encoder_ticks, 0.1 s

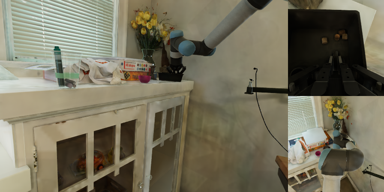R joints -227 -32 63 -144 -108 28, 647 -605 413, 4 -48 -88, -98 -18 5, 10. Camera 389 492 466, 40 -90 -17, -91 -42 6
-534,1687,2762,404,824,2371,10

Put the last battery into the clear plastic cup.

-533,1662,2745,445,823,2373,0
